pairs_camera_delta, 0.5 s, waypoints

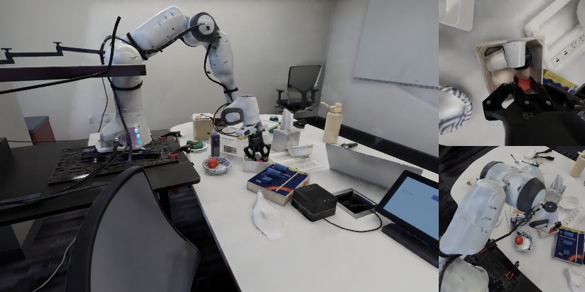R 206 84 1177, 23 92 32, 93 -11 -36, 38. Camera 580, 0 -92 -39

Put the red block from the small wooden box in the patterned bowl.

position x=-58 y=-96 z=-30 rotation rx=+1.2 ry=-6.5 rz=+0.5 grip=-38
